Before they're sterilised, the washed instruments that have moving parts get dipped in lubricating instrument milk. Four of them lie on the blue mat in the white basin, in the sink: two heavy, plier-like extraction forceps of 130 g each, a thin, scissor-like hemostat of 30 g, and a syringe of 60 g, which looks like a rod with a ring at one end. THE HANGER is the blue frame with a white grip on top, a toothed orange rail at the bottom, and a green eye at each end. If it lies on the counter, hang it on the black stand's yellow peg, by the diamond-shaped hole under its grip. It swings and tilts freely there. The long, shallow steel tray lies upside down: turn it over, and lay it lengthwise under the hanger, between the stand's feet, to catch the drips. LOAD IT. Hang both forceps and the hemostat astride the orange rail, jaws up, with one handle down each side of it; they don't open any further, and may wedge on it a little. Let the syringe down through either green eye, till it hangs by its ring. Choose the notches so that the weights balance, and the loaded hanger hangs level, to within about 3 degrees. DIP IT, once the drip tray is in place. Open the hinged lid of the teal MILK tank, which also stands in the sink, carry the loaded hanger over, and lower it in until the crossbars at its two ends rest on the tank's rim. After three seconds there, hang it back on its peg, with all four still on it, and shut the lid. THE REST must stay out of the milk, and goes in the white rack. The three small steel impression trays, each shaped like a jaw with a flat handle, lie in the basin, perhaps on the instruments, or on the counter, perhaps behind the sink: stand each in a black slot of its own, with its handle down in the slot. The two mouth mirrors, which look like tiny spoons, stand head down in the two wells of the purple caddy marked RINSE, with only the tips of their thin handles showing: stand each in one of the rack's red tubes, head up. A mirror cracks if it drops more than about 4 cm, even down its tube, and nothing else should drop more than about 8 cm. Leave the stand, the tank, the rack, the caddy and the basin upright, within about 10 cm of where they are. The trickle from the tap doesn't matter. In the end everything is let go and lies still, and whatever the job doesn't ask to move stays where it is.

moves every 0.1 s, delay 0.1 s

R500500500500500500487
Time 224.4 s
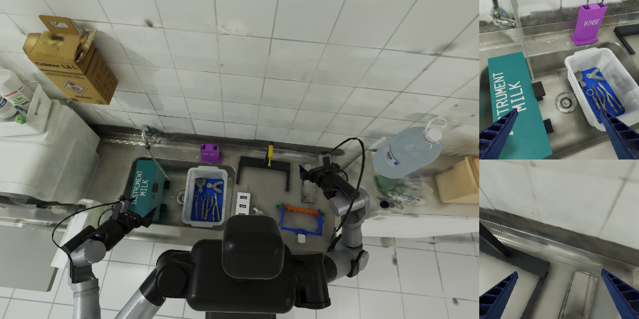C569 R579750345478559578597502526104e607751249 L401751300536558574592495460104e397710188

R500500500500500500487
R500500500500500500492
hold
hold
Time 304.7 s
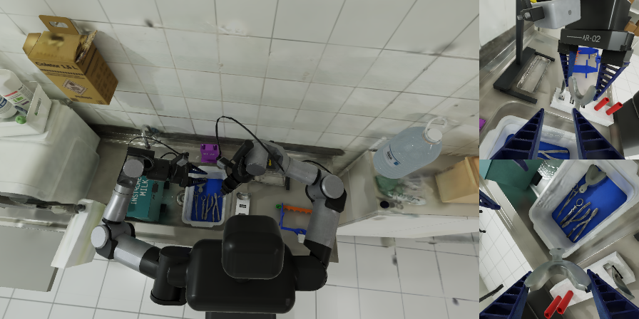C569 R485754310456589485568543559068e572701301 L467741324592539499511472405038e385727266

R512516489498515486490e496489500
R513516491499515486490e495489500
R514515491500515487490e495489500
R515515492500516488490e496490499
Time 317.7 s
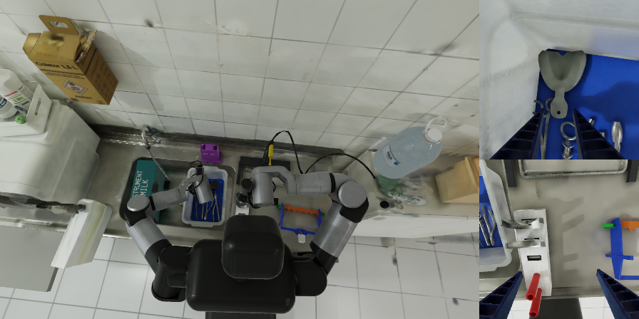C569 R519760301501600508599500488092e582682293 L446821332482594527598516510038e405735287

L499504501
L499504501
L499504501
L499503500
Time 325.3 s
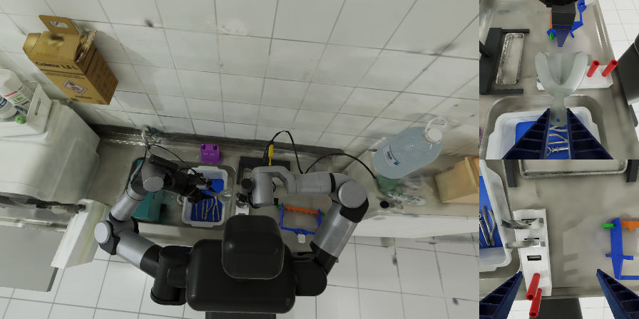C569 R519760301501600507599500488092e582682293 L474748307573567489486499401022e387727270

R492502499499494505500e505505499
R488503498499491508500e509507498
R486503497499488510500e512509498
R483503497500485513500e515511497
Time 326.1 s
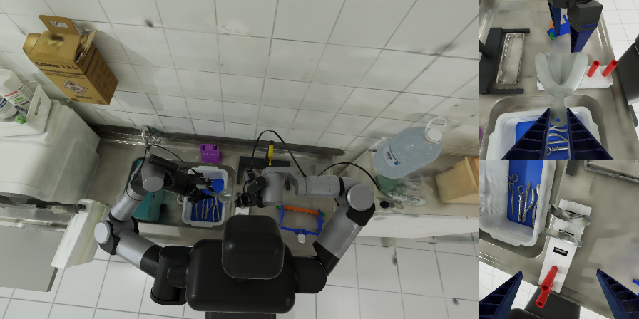C569 R506761299466594504591531527092e592690290 L474748307573567489486499401022e387727270

R479493499508482518500e519514490
R480490501510482518500e520514488
R483488502512482517500e519513487
R484486503514484517500e519513486
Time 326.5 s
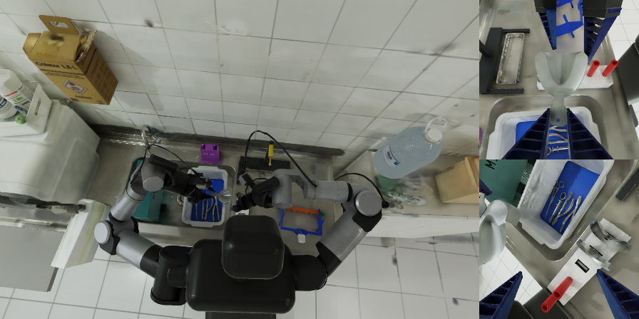C569 R497756300442581504569546556092e600695286 L474748307573567489486499401022e387727270

R486485503516485516500e518512485
R488483503517486515500e517510485
R491483504517488514500e515508484
R493483505518489512500e514507485
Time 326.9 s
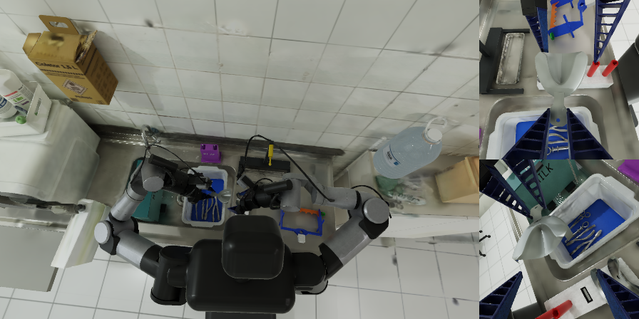C569 R492749302424565508544542580092e607699280 L474748307573567489486499401022e387727270

R495484504517491510500e512506486
R496484503516492509500e511505487
R497486503515494508500e510504487
R498487503513495507500e508503489
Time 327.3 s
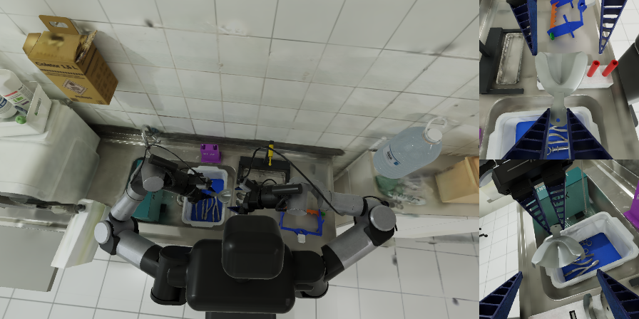C569 R490743303416553512531527591092e611701275 L474748307573567489486499401022e387727270

R499490501511496505500e506502491
R500493501508497503500e504501494
R500496500505498502500e502500497
R500498501e501500499
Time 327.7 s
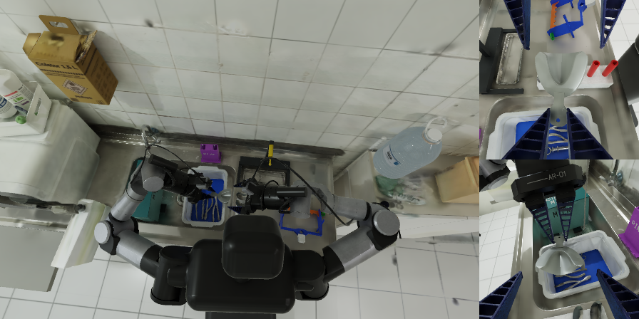C569 R490740304412545515524515596092e613702272 L474748307573567489486499401022e387727270

hold
hold
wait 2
R494503501
R489506502500500499500
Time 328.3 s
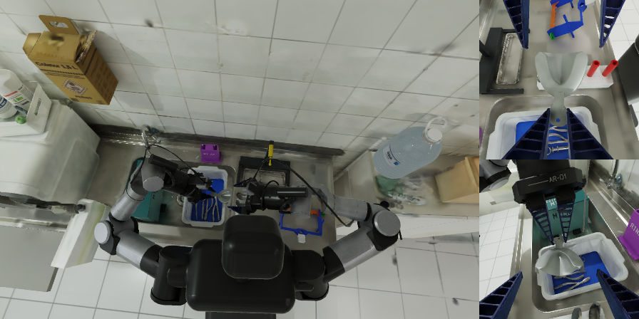C569 R490740304412544515524515596092e613702272 L474748307573567489486499401022e387727270

R488506501
R491505502
R493505502
R494504502
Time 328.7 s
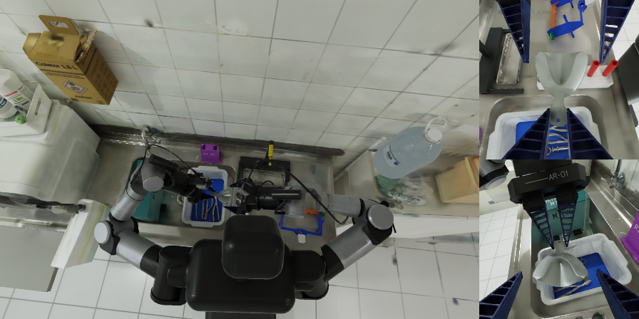C569 R485742305412545515524514596092e610705277 L474748307573567489486499401022e387727270

R495503501
R495503501499500499500
R495503502
R495503502
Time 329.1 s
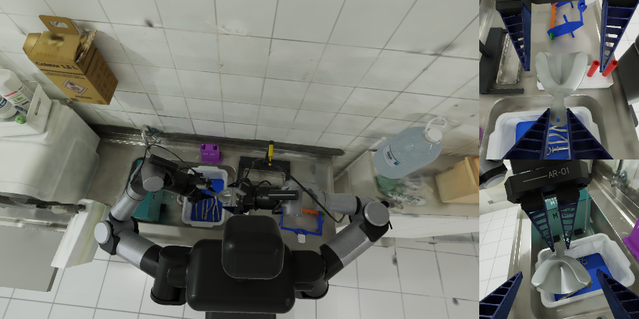C569 R483743305412545515524515596092e608706279 L474748307573567489486499401022e387727270

R498502501500500499460
R500501501500500499460
R500500502500500500460
R499500501500500500460
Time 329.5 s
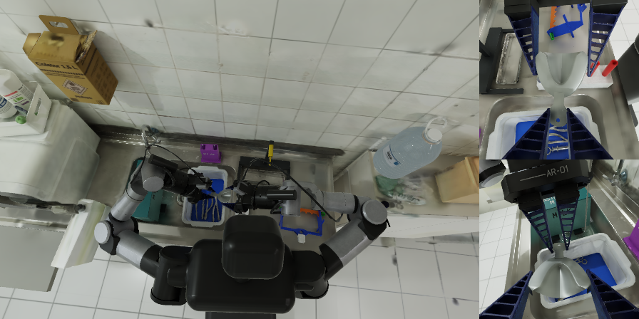C569 R482744305412546515524515596066e607706280 L474748307573567489486499401022e387727270

R499500500500500500460
R500500500500500500460
hold
hold
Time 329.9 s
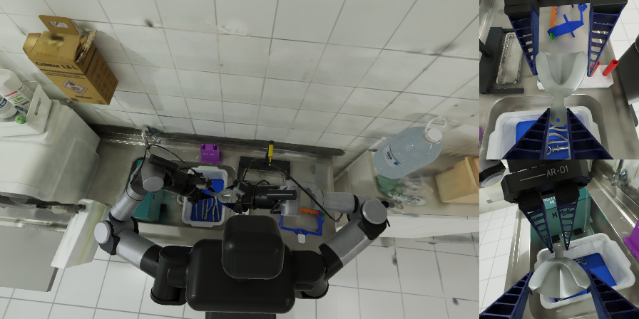C569 R482744305412546515524515596066e607706280 L474748307573568489486499401022e387727270

hold
hold
L501500499500500500514
L501499499500500500513
L500500500500500500511
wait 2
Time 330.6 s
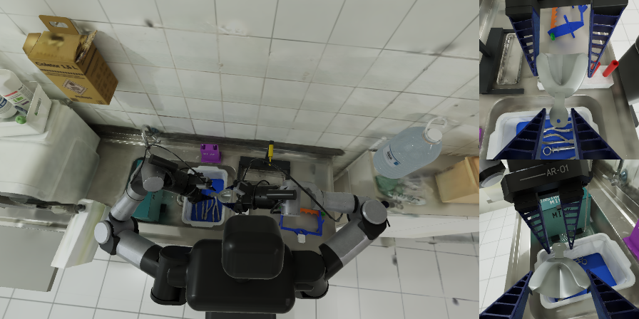C569 R482744305412546515524515596066e607706280 L474748307573567489486499401033e387727270

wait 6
L493493501e498495499
L479479503e494486496
L476475505e493483496
L488486505e496490498
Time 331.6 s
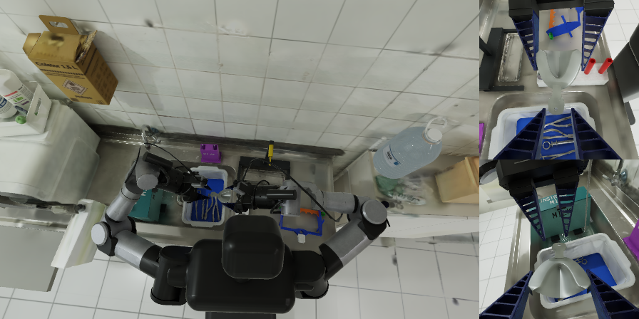C569 R482744305412546515524515596066e607706280 L468742308573568489486499401033e386724269

L498497501
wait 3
Re499500501
R499503499496501499490e497500503
R499507498492503497490e495499506
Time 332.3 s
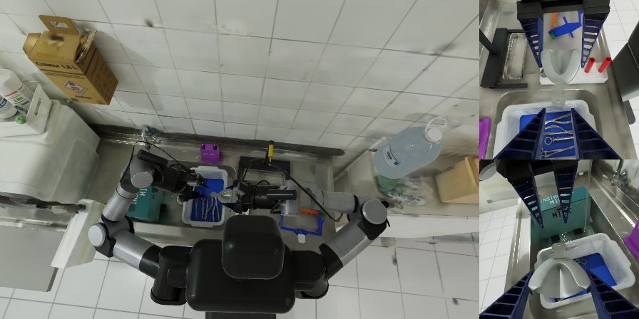C569 R482744305413547514524517596066e607706281 L467741308573568489486499401033e385722269

R499511498489504496490e492499509
R498513496486505495490e490498511
R499516495483507493490e487497513
R499517494482509491490e485496514
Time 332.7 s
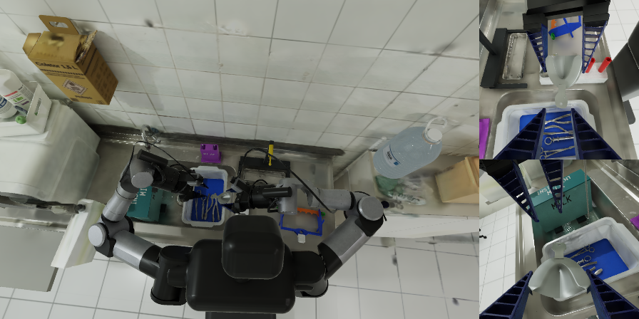C569 R482750303418556511534533588066e603705284 L467741308573568489486499401033e385722269

R501519493480510489490e483495515
R502520491480511488490e481494515
R504520491480513487490e480492515
R506520489480514485490e478491515
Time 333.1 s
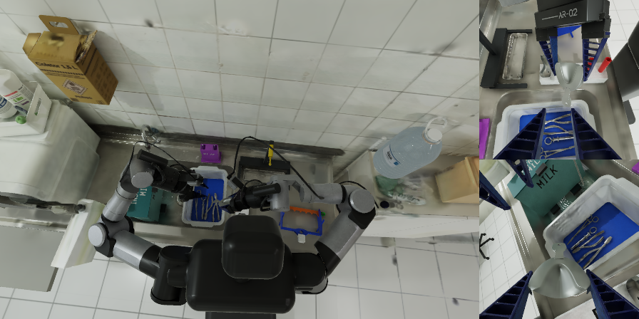C569 R483758299430571505555550567066e595702290 L467741308573568489486499401033e385722269

R509520490482515483490e476490515
R511518490483516482490e475489513
R514516490485516482490e475488512
R515514491488517481490e476487510
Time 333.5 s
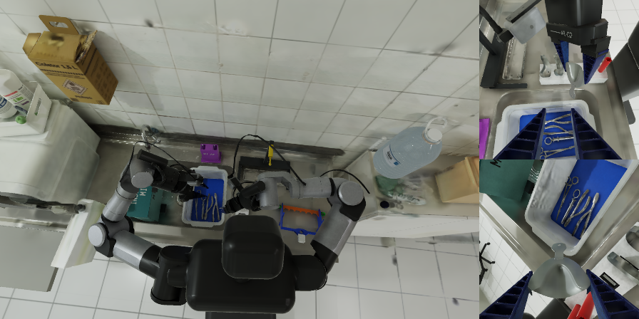C569 R488765295451587498580546538066e586698296 L467741308573568489486499401033e385722269

R517513492490518480490e475487509
R517510493492517481490e476487507
R518507495493516482490e478488505
R518505496495515484490e480488504
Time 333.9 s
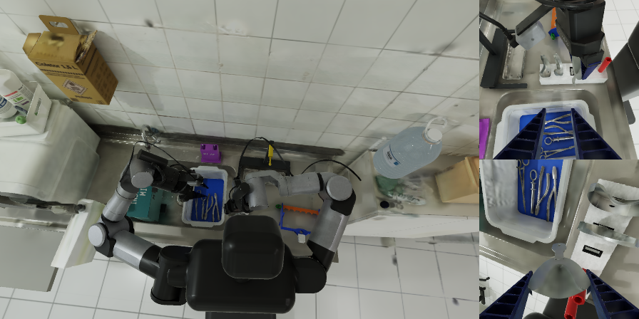C569 R495770292476597496596525510066e576693299 L467741308573568489486499401033e385722269

R516503498498514485490e482489503
R515502498499512486490e483491502
R512501499499510489490e487493501
R509500500500507493490e491495501
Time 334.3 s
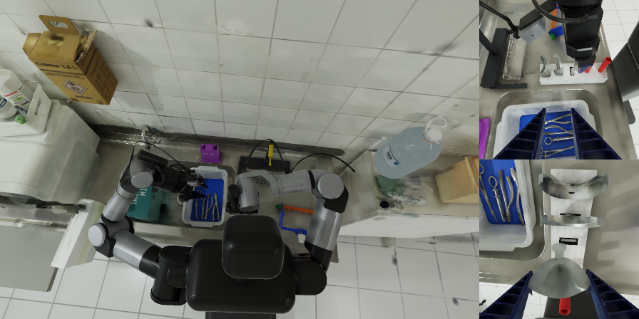C569 R501771291494600496599506491066e570689300 L467741308573568489486499401033e385722269

R505500500500504496490e495497500
R502500499e497499500
hold
hold
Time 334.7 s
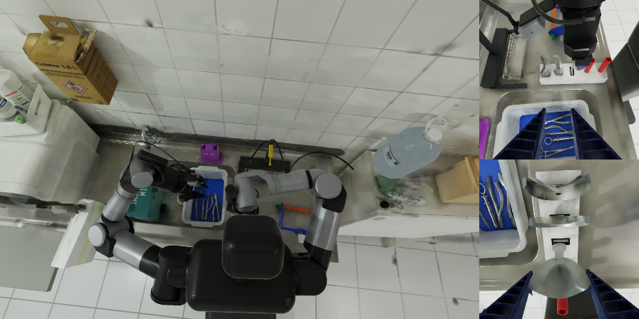C569 R502771291497600496599503488066e568688300 L467741308573568489486499401033e385722269

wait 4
R500502498
R500504497
R501505496501500499490
R500506497
R500506498
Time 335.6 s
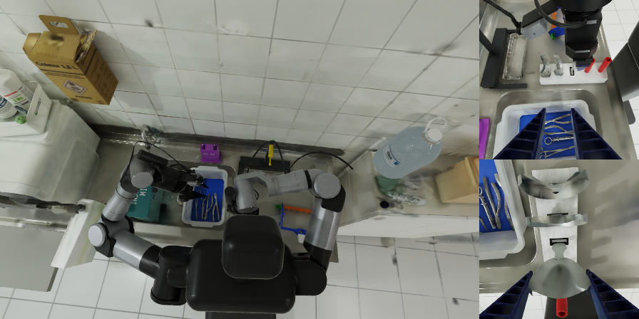C569 R503772290498600497599502487066e567689300 L467741308573568489486499401033e385722269

R500506499
R500507498
R500507498
R500507499
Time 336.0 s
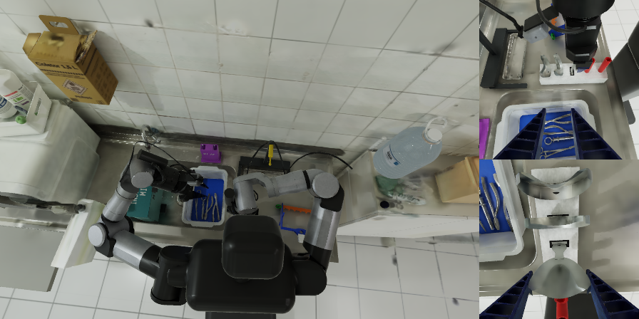C569 R503774290498600497599502488066e567689301 L467741308573568489486499401033e385722269

R500507499
R500507498
R500506498
R500507498
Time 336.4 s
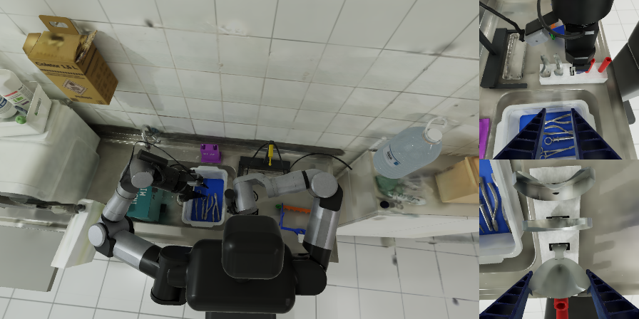C569 R503776290498600497599502487066e567691301 L467741308573568489486499401033e385722269

R500507499
R500507498
R500507499
R500507498
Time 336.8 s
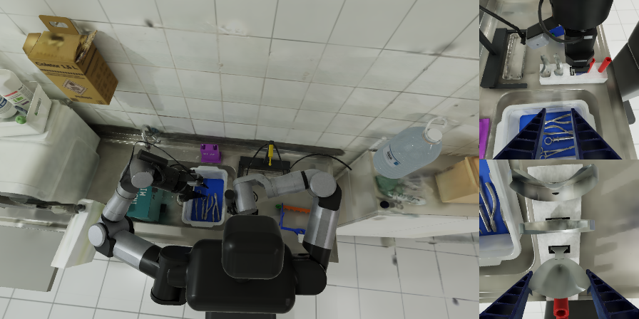C569 R502779290498600498599502488066e566692301 L467741308573568489486499401033e385722269

R500506498
R500504498
R500502498
R500502498
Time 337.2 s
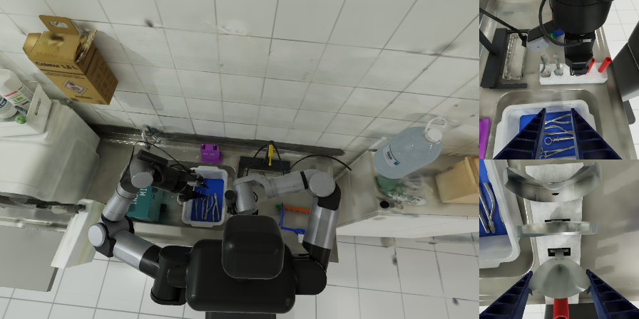C569 R502780290498600498599502487066e566692301 L467741308573568489486499401033e385722269

R500502498
hold
R500501499500500501520
R500500499500500500520
R501500500500500500516
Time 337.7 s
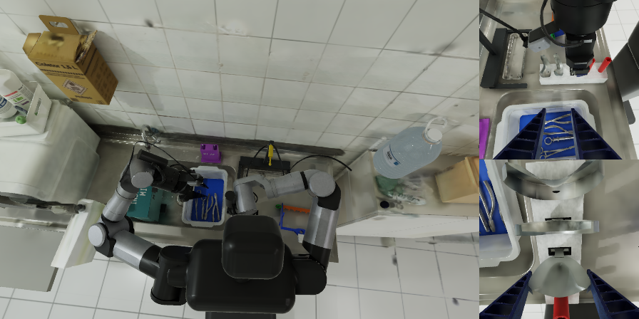C569 R502781289497600497599502488083e566693301 L467741308573568489486499401033e385722269

hold
R500499502
hold
hold
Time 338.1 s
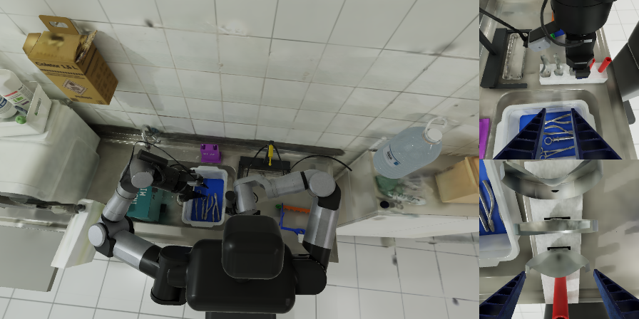C569 R503781290498600497599502488085e567692301 L467741308573568489486499401033e385722269

R500485502
R501470503
R499462506501500501491
R499463505501500500491
R499478504501500500494
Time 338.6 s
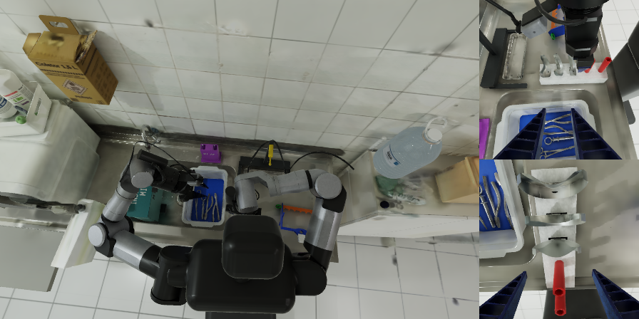C569 R503767290498600497599502488077e568687300 L467741308573568489486499401033e385722269

R499492503
hold
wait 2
R499499499499500501500e501502500
R497499495497499502500e502506501
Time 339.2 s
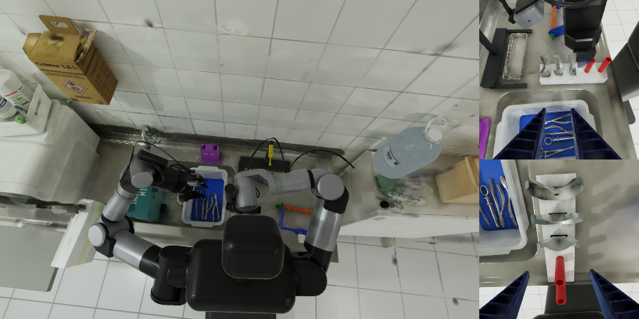C569 R503765291497600497599503488076e569686299 L467741308573568489486499401033e385722269

R494499490495497504500e504511503
R491497486493496506500e507517503
R489495482491495509500e509522503
R488493480489494511500e512528503
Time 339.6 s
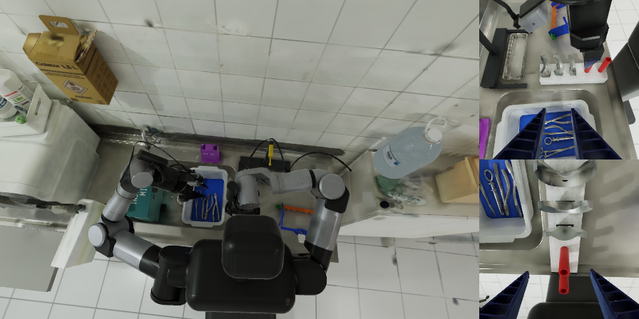C569 R500764286489599487599510493076e571692300 L467741308573568489486499401033e385722269

R488489480488493513500e514532502
R488486481487494515500e516536500
R488482483487495518500e518539497
R491479486487495520500e520542493
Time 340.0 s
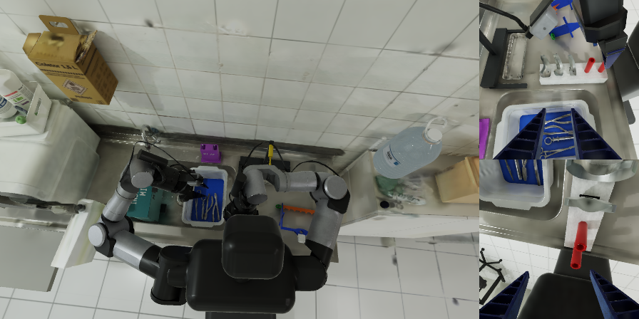C569 R495758278471590468595530499076e578706300 L467741308573568489486499401033e385722269

R494477490488496521500e521544489
R498475496489498522500e522545484
R503475501490500523500e523545479
R509475506491502524500e524545473
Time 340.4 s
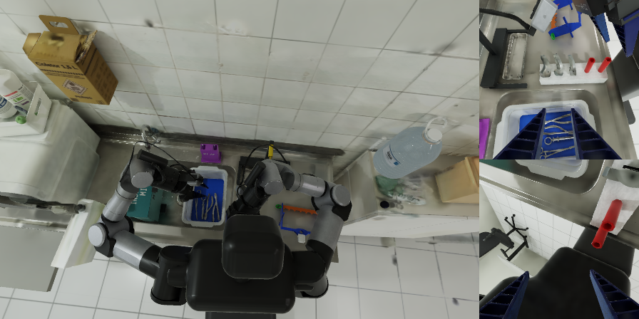C569 R494748275447571453581559497076e586723293 L467741308573568489486499401033e385722269

R515477510493504524500e524543468
R520480513495507524500e524541463
R525484515496509522500e522537459
R531488516498510521500e520533455
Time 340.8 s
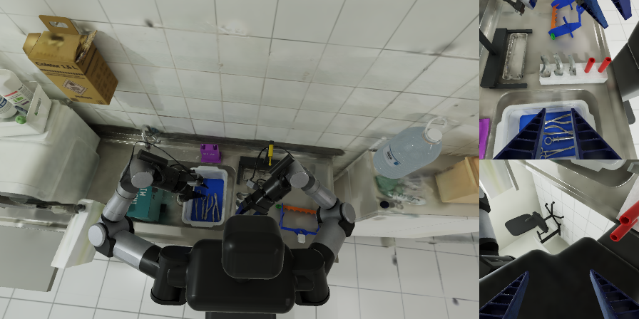C569 R502740280424545454556582487076e595740279 L467741308573568489486499401033e385722269

R535492516500511519500e519528453
R538496514501513516500e517523451
R540499512502514514500e515519449
R541502508503514512500e513514449
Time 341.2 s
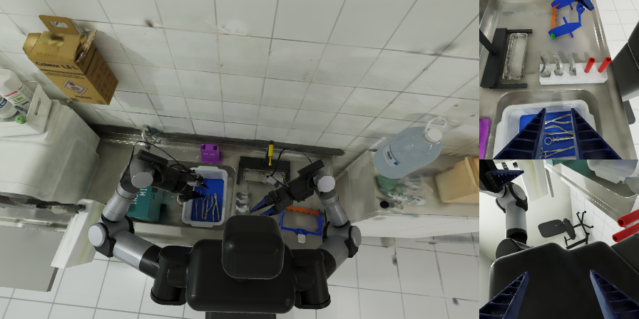C569 R517737286408525468531593482076e602749261 L467741308573568489486499401033e385722269

R541504505504515509500e511509450
R540504502504514506500e509505453
R537504499505512504500e507501458
R534505497505511503500e506499461
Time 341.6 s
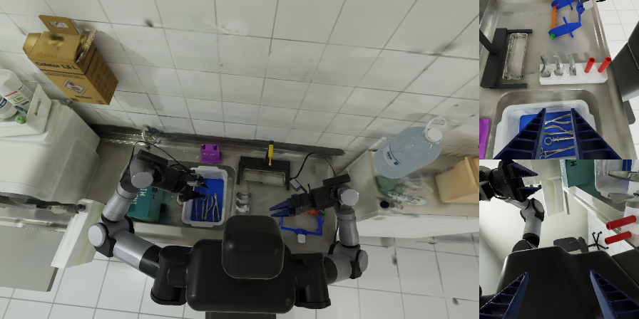C569 R533738287402516488518597485076e606752242 L467741308573568489486499401033e385722269

R530505496503511502500e504497465
R525504496503509501500e503496470
R520503495503507500500e502496478
R515502496501505499500e501497484
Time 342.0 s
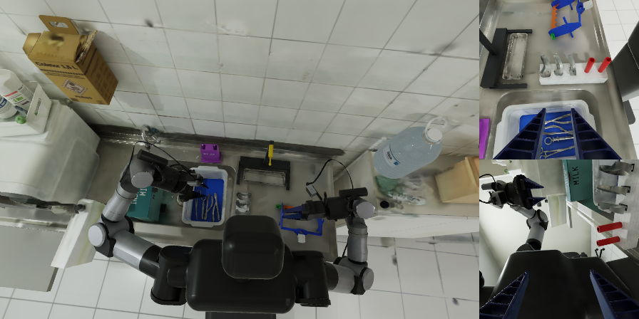C569 R543740285401514501514598488076e608752230 L467741308573568489486499401033e385722269

R508501498e501498491
R503500499e500499496
hold
hold
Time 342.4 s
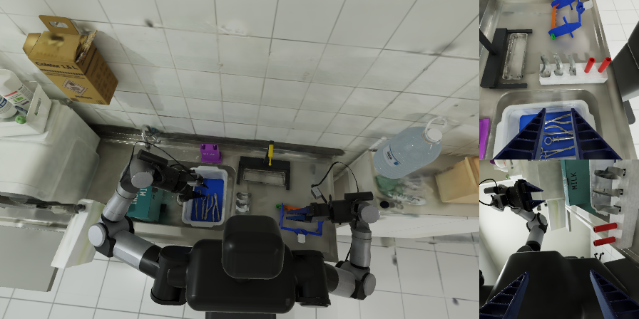C569 R545740285401515503514598488076e608751226 L467741308573568489486499401033e385722269

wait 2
R502502499500501501500e499501495
R508506498499504503500e497501486
R516511497497509504500e495499473
R524517494495513505500e493496462
R530521490495516506500e490492454
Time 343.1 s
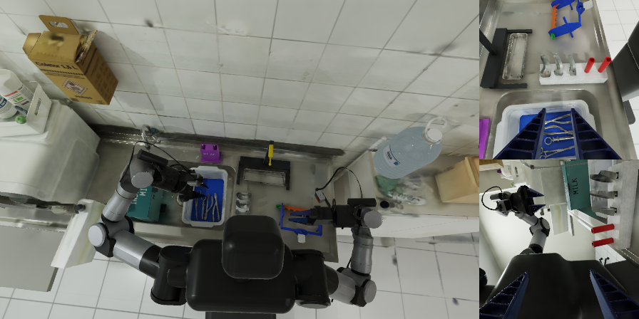C569 R551744283401510513508598484076e606749217 L467741308573568489486499401033e385722269

R535524486494519505500e487487449
R539525481493522503500e484481447
R541525476493522500500e482476448
R541523471493521498500e481473454
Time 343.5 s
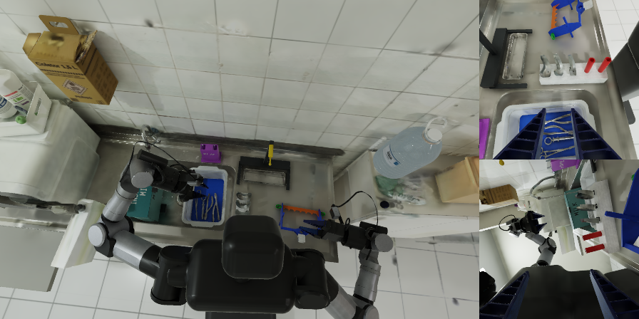C569 R567754275409508540498597476076e601743197 L467741308573568489486499401033e385722269

R538519470494520497500e481471460
R532515471495517496500e482473467
R525510476495513496500e486478476
R515505486497508497500e491486486
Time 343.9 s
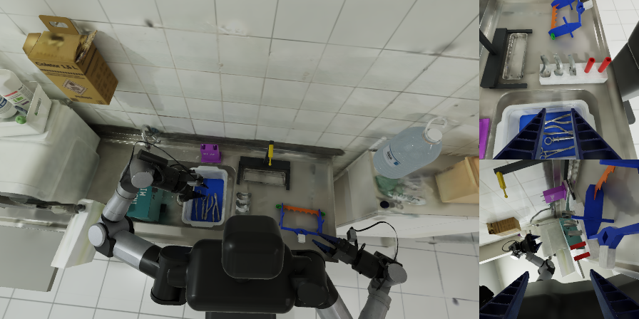C569 R580760264421516559497595470076e595733184 L467741308573568489486499401033e385722269

R506502495499503498500e496494494
hold
hold
hold
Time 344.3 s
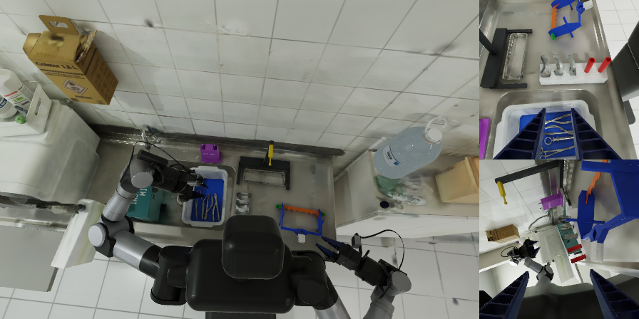C569 R581761262423518561497595469076e591731180 L467741308573568489486499401033e385722269

hold
R494517498496505501500e489501493
R481547493490512501500e470501482
R474551489489512501500e465500480
R483524493495506501500e481499489
R495504499
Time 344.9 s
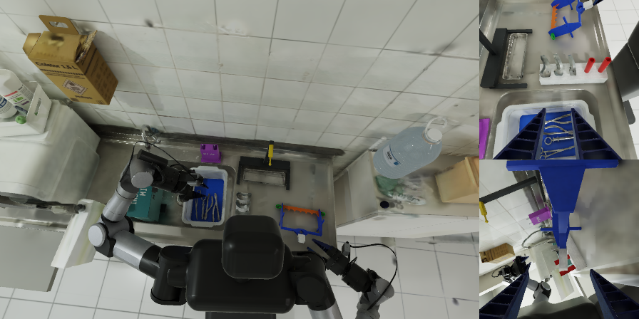C569 R575776259432525569492591459076e584731176 L467741308573568489486499401033e385722269

hold
hold
hold
R493501505500500500485
R488503509500500500485
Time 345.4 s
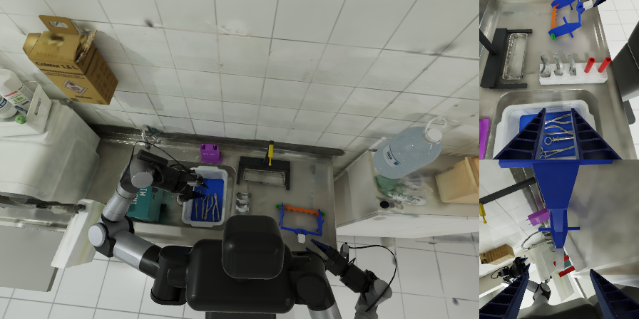C569 R574776260432525569492591459069e583731176 L467741308573568489486499401033e385722269

R486504510500500500476
R489503509500500500484
R491501507500499501491
R494501504
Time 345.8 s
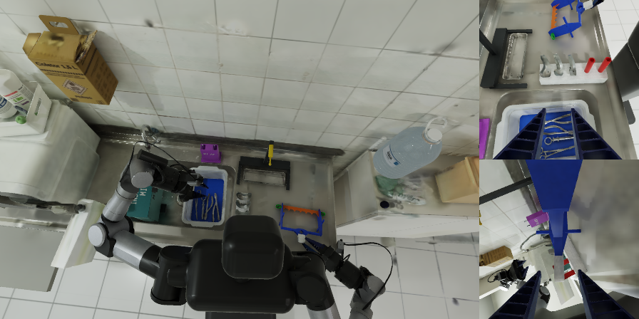C569 R570778264432525569492591459046e581732175 L467741308573568489486499401033e385722269

R495501504500500500485
R495501505500500500485
R495501504500500500492
R495501504
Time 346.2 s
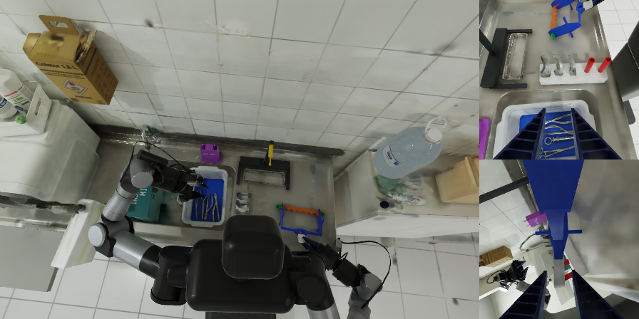C569 R568778265432526569492591459031e581733176 L467741308573568489486499401033e385722269

R495501504
R495501504
R496500503
R498500502500500500469
